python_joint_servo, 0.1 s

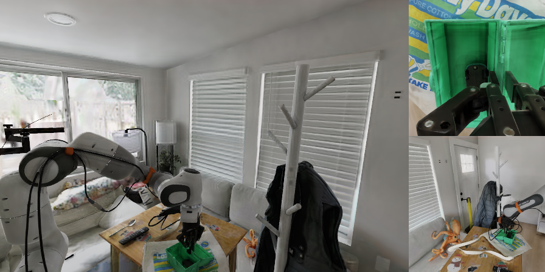R joints -24 -7 5 -133 0 126 75, 467 -158 65, -1 0 -100, 100 -5 -1, 16. Camera -54 -728 668, 71 69 -15, 70 -71 3
arm.servo_j([-0.417, -0.120, 0.090, -2.317, 0.000, 2.198, 1.303])
arm.gripper.move(0.016)

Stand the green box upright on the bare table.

arm.servo_j([-0.417, -0.135, 0.088, -2.313, 0.005, 2.185, 1.299])
arm.gripper.move(0.000)
